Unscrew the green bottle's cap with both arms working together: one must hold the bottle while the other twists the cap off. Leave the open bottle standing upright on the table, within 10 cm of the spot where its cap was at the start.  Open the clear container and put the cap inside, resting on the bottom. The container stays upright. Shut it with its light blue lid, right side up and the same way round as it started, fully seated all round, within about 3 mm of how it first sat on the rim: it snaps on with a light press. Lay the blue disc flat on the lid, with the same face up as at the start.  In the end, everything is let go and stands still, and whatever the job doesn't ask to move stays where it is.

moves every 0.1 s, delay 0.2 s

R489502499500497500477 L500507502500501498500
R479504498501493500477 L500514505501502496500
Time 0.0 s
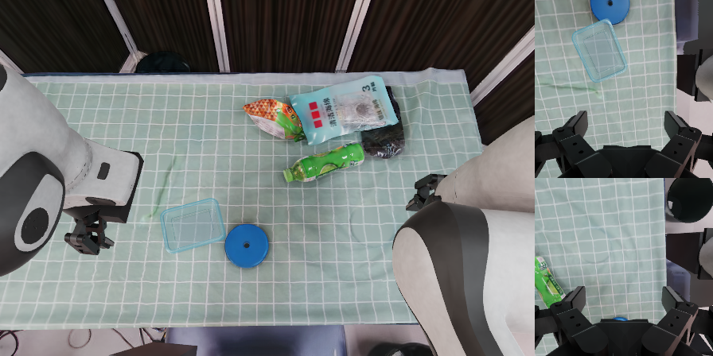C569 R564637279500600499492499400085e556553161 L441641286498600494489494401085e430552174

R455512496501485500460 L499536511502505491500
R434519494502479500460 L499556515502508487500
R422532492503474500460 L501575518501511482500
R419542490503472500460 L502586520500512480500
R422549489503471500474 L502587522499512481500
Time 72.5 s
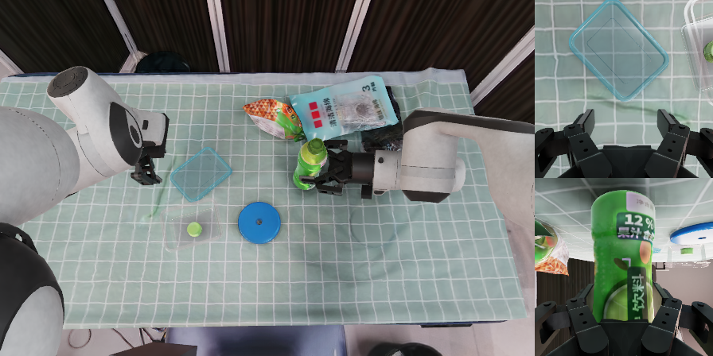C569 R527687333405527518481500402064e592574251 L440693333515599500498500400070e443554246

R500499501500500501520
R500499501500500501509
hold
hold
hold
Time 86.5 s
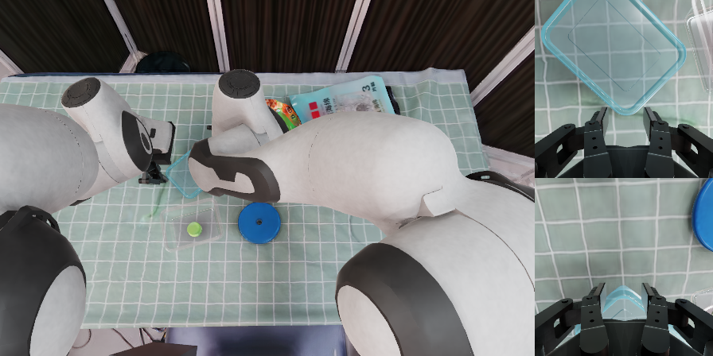C569 R480698338486599500495499400041e544571256 L441699333514599500495501400040e444556250

R496466473501507501500 L507463483500507498500
R496478454501512501500 L507475471500512498500
R496489440501516500500 L507486462500516499500
R495497432501519500500 L508494457500519499500
R494501429502521500500 L508498456501521498500
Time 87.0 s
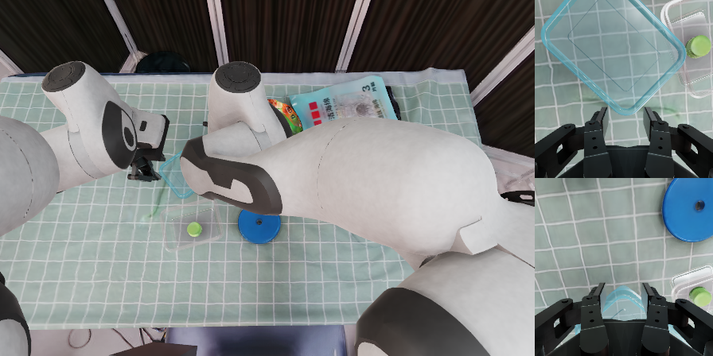C569 R480687330485599501487499401041e544563247 L440688328514599498487500401040e440551240

R492500430502522501500 L508498457501522498500
R491498432503522501500 L508498458502522498500
R490497440503520501500 L508498462502520498500
R490497447504518501500 L508499466503519498500
R491500465504513502500 L507503477503514499500
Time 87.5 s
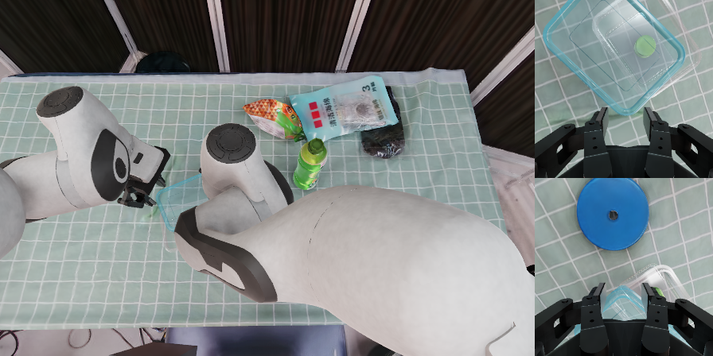C569 R480688303487599503463497407041e543553232 L441688312513599492463497407040e435547231

R491503480504509502500 L506506486503510499500
R492507495503505502500 L505510495503506499500
R491510505503503502500 L504514501503504500500
R491509510503502502500 L503513504503502500500
R491509511503501502500 L502513505
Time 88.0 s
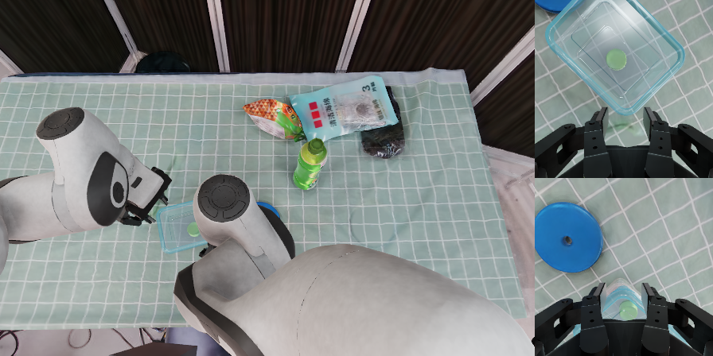C569 R480690289488599505450499413041e542550223 L443689303513599490450498413040e432546225

R491508512503501502500 L502512505
R490508512503500502500 L501511506
R490507513502500502500 L501511506
R490507513 L501511506
R490507513 L501511506
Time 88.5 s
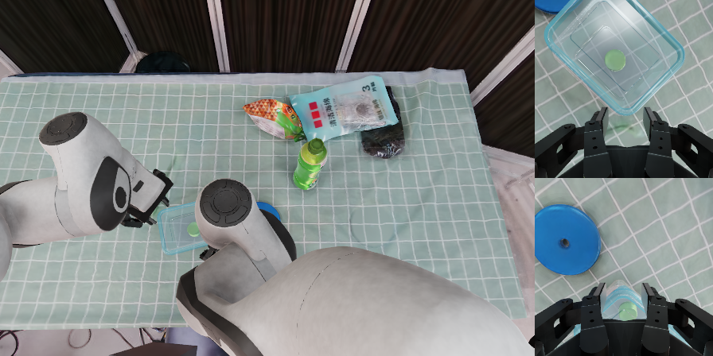C569 R480691288488599506449499414041e542550223 L443689303513599491449499414040e433546225

R490507513 L501510505
R490506512 L501508504
R490505510 L501505502
R491501508 L502501502
R492498507 L503498501
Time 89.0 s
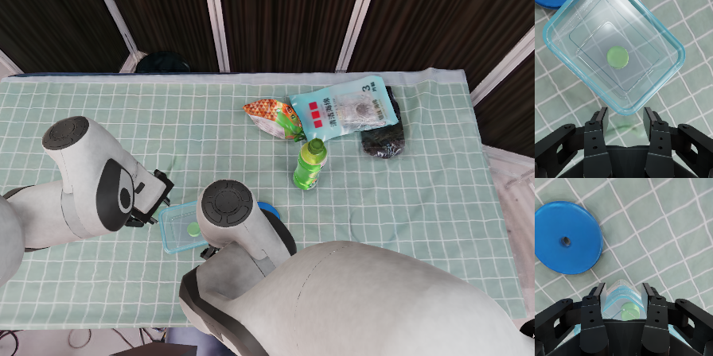C569 R480693290487599507450499414041e542551225 L442693304513599493449501414040e434546228

R493495506 L504496500
R494494505 L505495499
R494494504 L505495498
R494494504 L505496498
R494494504 L505496498
R494494504 L505496498
R494494504 L505496498
R494494504 L505496498
R494494504 L505496498
R494494504 L505496498
R494494504 L505496498
R494494504 L505496498
R494495504 L505496499
R494495505 L504496499
R493495505 L504496499
R493496505 L504497499
R493498505 L504499499
R493499504 L504500499
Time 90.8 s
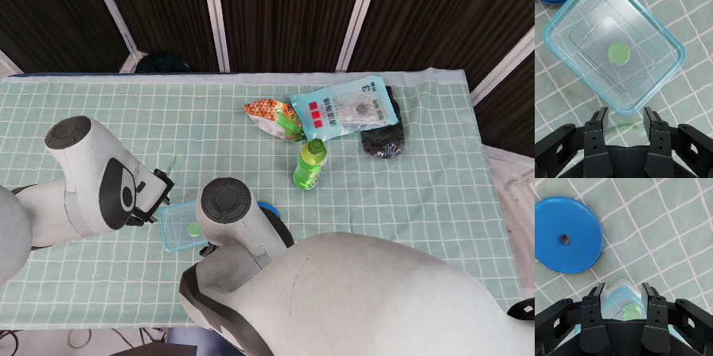C569 R479694290487599506450499414041e541552227 L442693305512599493449500414040e435547229

R493500504 L504502499
R493501504 L504502499
R494501505 L505503499
R494502504 L505503499
R494502504 L505504499
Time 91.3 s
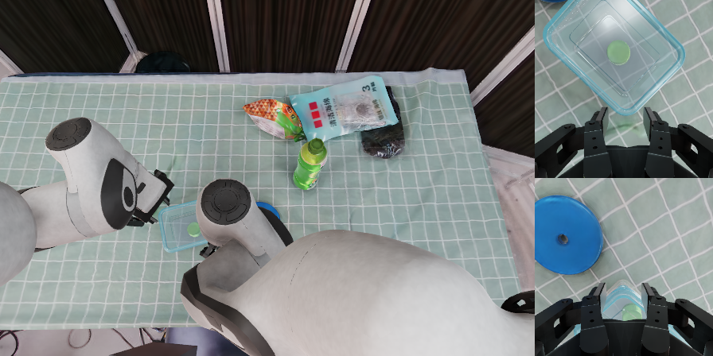C569 R479695291487599506450499414041e541552228 L442694305513599493450501414040e436547230

R494502504 L505504499
R494502504 L505503499
R494502504 L505503499
R494503504 L505502499
R494503504 L505503499
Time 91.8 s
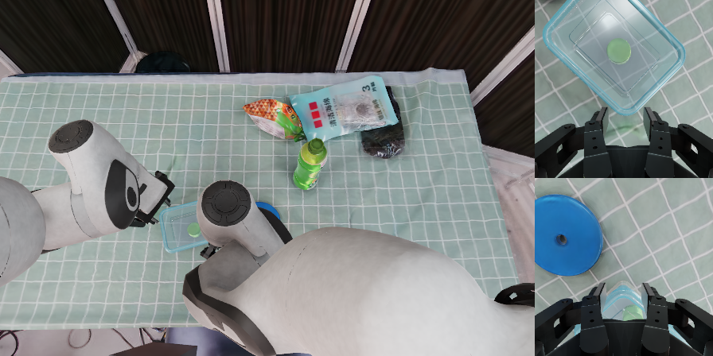C569 R479696291487599507450499414041e540553230 L442696305513599493450501414040e437548232

R494503504 L505503499
R494503504 L505503499
R494503504 L505503499
R494503504 L505503499
R494503504 L505503499
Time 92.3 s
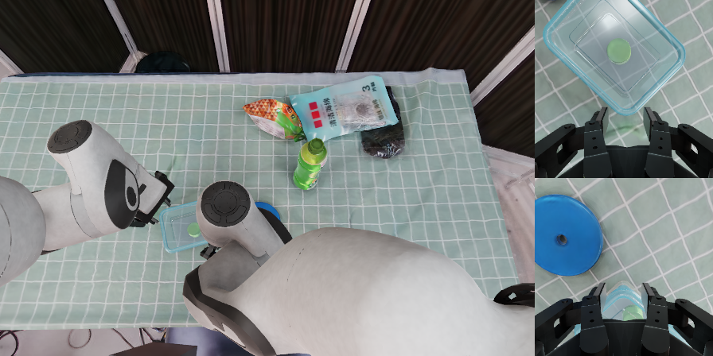C569 R479696291488599507450500414041e540553230 L442696305513599494449501414040e437548232

R494503504 L505503499
R494503504 L505503499
R494503504 L505502499
R494503504 L505502499
R494503504 L505502499
R494503504 L505502499
R494503504 L505502499
R494503504 L505502499
R494503504 L505502499
R494503504 L505502499
R495503503 L504502499
R496502503 L502502500
R499502502 L499501501
R502501501 L496501502
R506501499 L493500503
R509500497 L490500504
R510499496 L490499504
R512498496 L489498504
R512496495 L489496503
R513494495 L489494503
R514487494499501500512 L488486503498500500511
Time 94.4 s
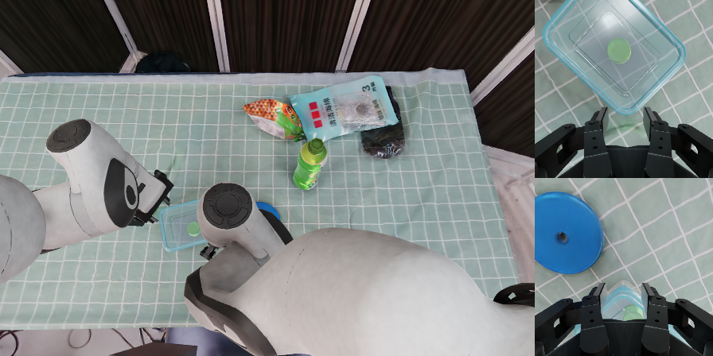C569 R479696291486599508449500414041e540553229 L441696305513599494449501414040e437548233

R514479494500500499512 L488479503498500500511
R515469494500497499529 L489469504498499500529
R518460494501493497519 L489461505499497501519
R524458492501481494519 L495462515498483503521
R529458491503471491507 L501467524497471505509
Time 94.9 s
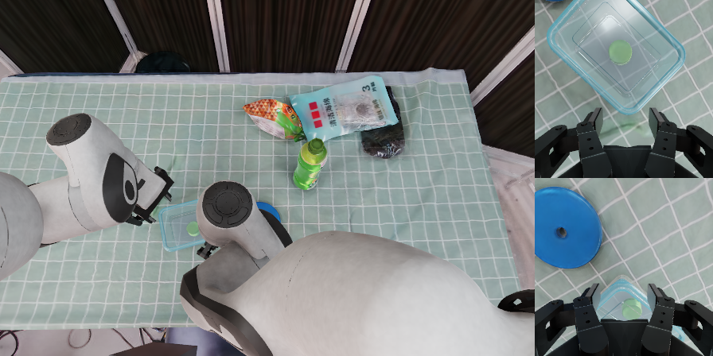C569 R477692292484598509450500413065e541551226 L442694307513599492449499414064e437548232

R533465489504460489500 L513477527496459508500
R535471488505454488500 L523487527494452511500
R538480486505450487500 L532494522492449513500
R542488485505448487500 L536501518491447514500
R547495484506446486500 L537504517491447514500
